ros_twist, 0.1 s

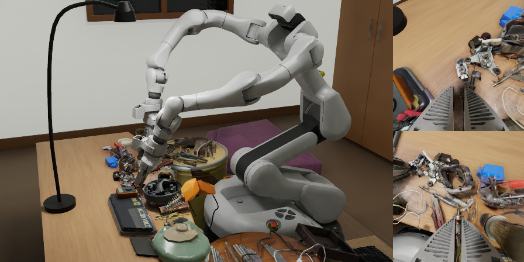R 578 -174 82, 16 5 -99, 29 -96 0, 11. L 679 48 18, 32 -28 -91, -66 -75 0, 21. Camera 1014 1693 864, -32 -88 -34, -94 34 0

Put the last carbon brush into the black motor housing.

right_twist: {linear: {x: 0.000, y: 0.000, z: 0.000}, angular: {x: 0.00, y: 0.00, z: 0.00}}
right_gripper: {position: 0.012}
left_twist: {linear: {x: 0.000, y: 0.000, z: 0.000}, angular: {x: 0.01, y: -0.02, z: -0.02}}
left_gripper: {position: 0.016}
